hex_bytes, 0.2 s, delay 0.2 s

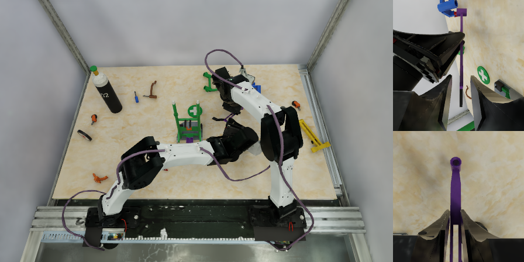R 135 851 578, 35 84 41, 83 -7 -56, 15. L 108 816 492, 29 46 84, -19 89 -42, 27. Camera 946, -3 87 49, 100 4 0

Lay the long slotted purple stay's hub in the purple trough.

7F38048167EE7FA7EEFFF7CE80284E800800800B17
